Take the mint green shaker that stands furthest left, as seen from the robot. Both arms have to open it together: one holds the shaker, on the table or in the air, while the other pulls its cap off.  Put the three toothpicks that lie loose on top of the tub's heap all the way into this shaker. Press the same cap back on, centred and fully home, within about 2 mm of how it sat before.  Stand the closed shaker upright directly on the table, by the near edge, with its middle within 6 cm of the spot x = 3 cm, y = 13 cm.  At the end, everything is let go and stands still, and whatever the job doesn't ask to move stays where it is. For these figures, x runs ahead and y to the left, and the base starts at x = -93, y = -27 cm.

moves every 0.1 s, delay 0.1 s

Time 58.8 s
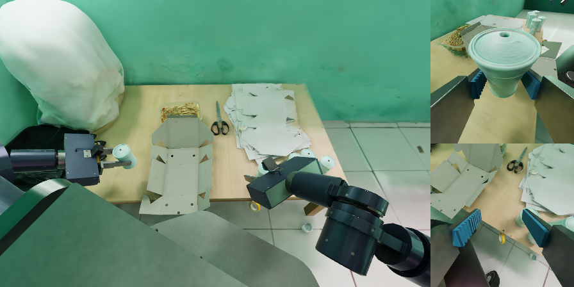C555 R526641320468577555586500551060e606605242 L426648338578551536542500409042e374622243 E528555

L488505497500488500490
L488505497500488500490e533500479
L487506497500486500490e539500480
L489505497500488500490
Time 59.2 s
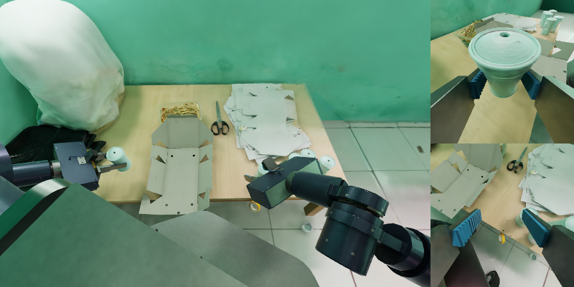C555 R526641320468577555586500551060e606605242 L421650337570551550558500418042e385621233 E528555

L491507496499488500490
L491510496500486500490
L493509497500488500490e541497490
L494510497499489500490e540497494
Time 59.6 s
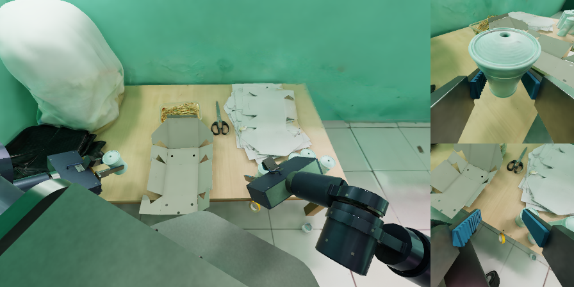C555 R526641320468577555586500551060e606605242 L417653336559551562572501431042e401619226 E528555

L495511497500489500490
L495511496500489499490
L497506498500493499490
L498506498500494500490
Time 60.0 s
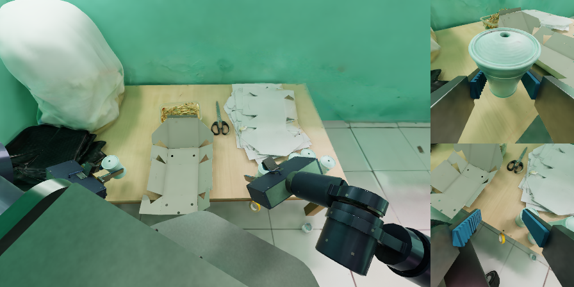C555 R526641320468577555586500551060e606605242 L415657334550551570581500442042e415616223 E528555

L497508498500494500490
L497508498500493500490
L497507498500494500490
L498507498500495500490
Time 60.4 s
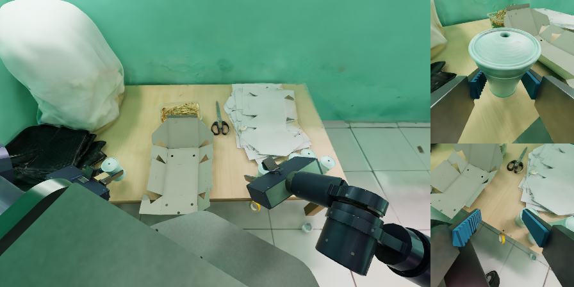C555 R526641320468577555586500551060e606605242 L413660334543551574586501450042e423614223 E528555

L498506499500496500490
L499506499
L499505499
L499505500500498500490
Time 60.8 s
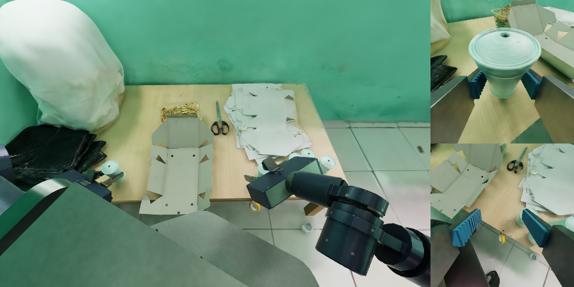C555 R526641320468577555586500551060e606605242 L412663333539552576589501454042e427613222 E528555

L499504500
L499504499
L499504499500499500490
L499503500
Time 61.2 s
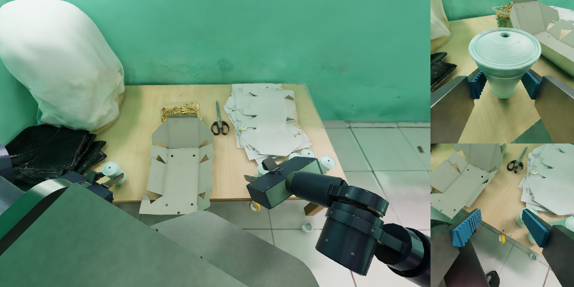C555 R526641320468577555586500551060e606605242 L412664333538551577589501455042e428612222 E528555

L499503499
L499503500500499500490
L499503500
L500502499
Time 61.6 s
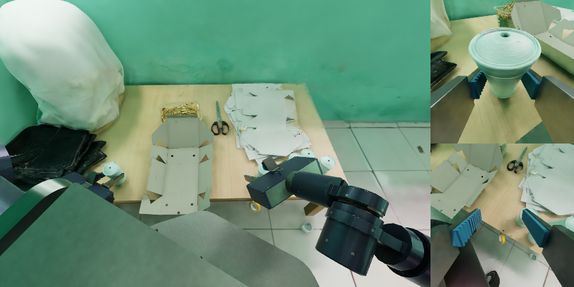C555 R526641320468577555586500551060e606605242 L412665333537551578590501456042e427612221 E528555

L500502499e495496494
L499502499500499500490e494496494
L499503500
L500503500
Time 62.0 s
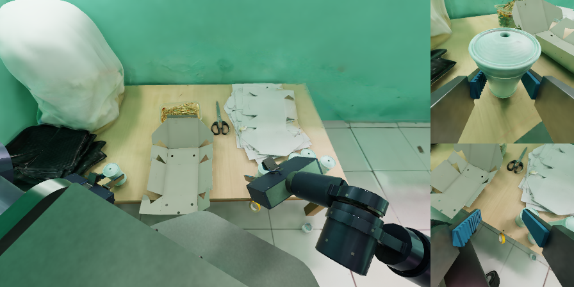C555 R526641320468577555586500551060e606605242 L412666333536551578590500457042e426611220 E528555

L500502500
L499502499
L499503499500499500490e494496494
L500502500e493496493
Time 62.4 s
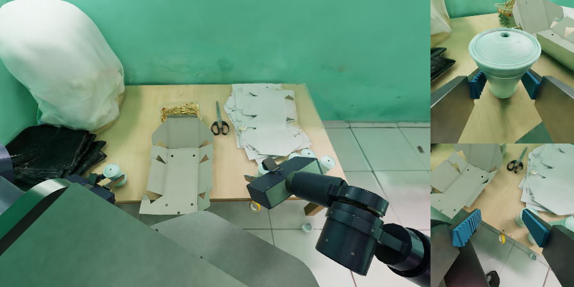C555 R526641320468577555586500551060e606605242 L412667333536551578591500458042e425610220 E528555

hold
hold
hold
hold
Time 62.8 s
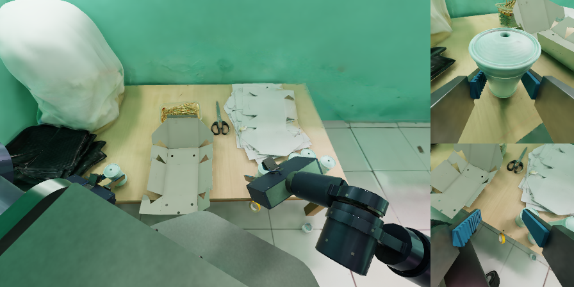C555 R526641320468577555586500551060e606605242 L412668333536551578591500458042e424609218 E528555

L500501500
L500502500
L500503500
L500503500
L500503500e489497494
L500502500e487496492
L499502499
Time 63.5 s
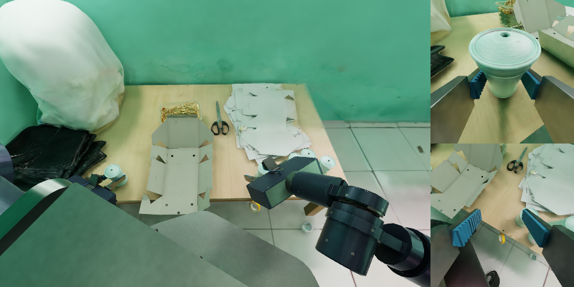C555 R526641320468577555586500551060e606605242 L412669333536551578591500458042e422609217 E528555

L499503499
L500503500
L500503500e488497494
L500503500e485495493
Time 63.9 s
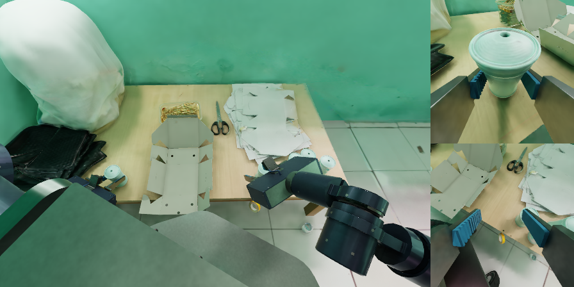C555 R526641320468577555586500551060e606605242 L412670333536551578591500458042e420609216 E528555

L500502499
L500502500
L500503500
L500503500e486496494
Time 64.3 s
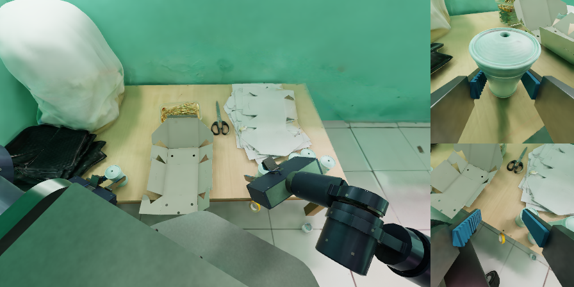C555 R526641320468577555586500551060e606605242 L412670333536551578591500458041e416608215 E528555

L500500500
L500500500
hold
hold
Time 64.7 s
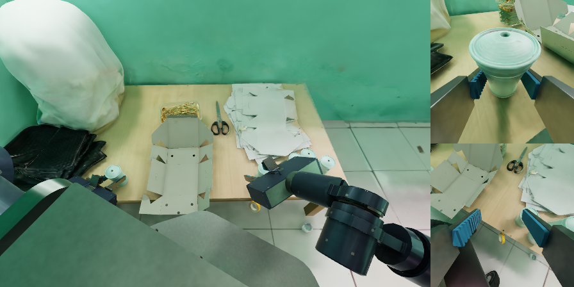C555 R526641320468577555586500551060e606605242 L411670333536551578591501458041e412607214 E528555

hold
L500501500500500500523
L500500500500500500523
L500500500500500500517
hold
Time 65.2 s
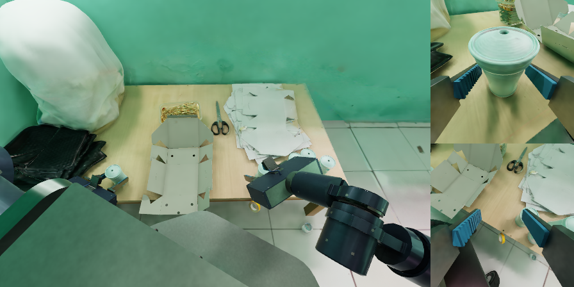C555 R526641320468577555586500551060e606605242 L411671333535551578591501458064e412606213 E528555

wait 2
L497492493
L494484485
L489474475
L486466469e510469483
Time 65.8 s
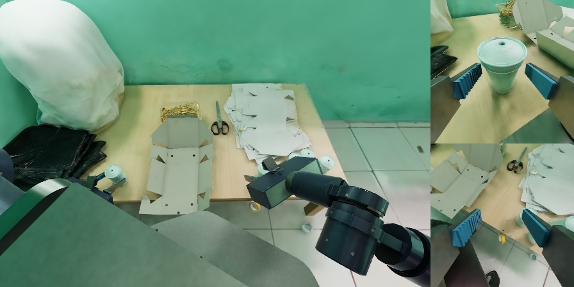C555 R526641320468577555586500551060e606605242 L410665329536551578591501458064e413603211 E528555

L487471473e526482495
L491478481e520490498
L496489491
L499498497
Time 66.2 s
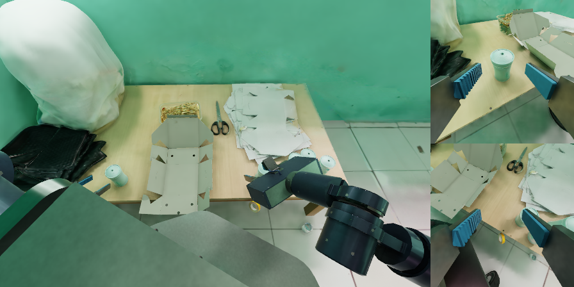C555 R526641320468577555586500551060e606605242 L406655320536551578591500458064e419595208 E528555

hold
hold
hold
hold
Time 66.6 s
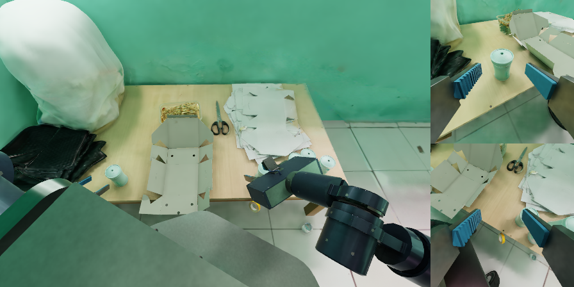C555 R526641320468577555586500551060e606605242 L405654319536551578591500458064e419595208 E528555

hold
hold
hold
hold
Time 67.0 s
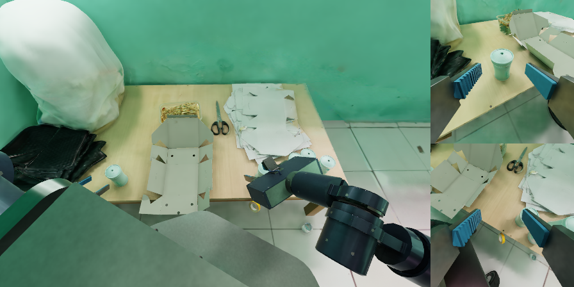C555 R526641320468577555586500551060e606605242 L405654319536551578591500458064e419595208 E528555

hold
hold
hold
hold
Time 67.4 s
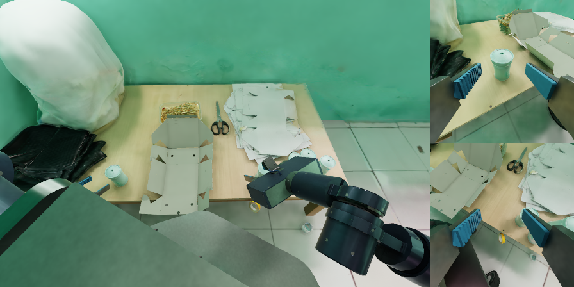C555 R526641320468577555586500551060e606605242 L405654319536551578591500458064e419595208 E528555

hold
hold
hold
hold
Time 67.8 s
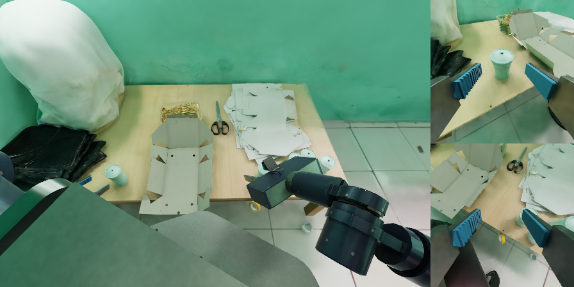C555 R526641320468577555586500551060e606605242 L405654319536551578591500458064e419595208 E528555

done
